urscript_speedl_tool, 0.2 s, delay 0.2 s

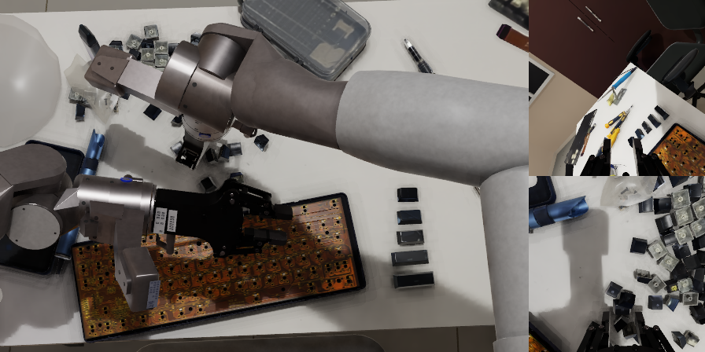R -83 1054 325, -9 99 5, 46 0 89, 30. L 16 924 193, 98 15 -9, -17 71 -68, 26. Camera 1084, 0 97 26, 100 0 0

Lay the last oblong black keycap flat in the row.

speedl(in_tool([-0.001, -0.001, 0.023, 0.00, 0.00, 0.00]), a=5) # right
rq_move(142) # right
speedl(in_tool([0.000, 0.000, 0.000, 0.00, 0.00, 0.00]), a=5) # left
rq_move(161) # left
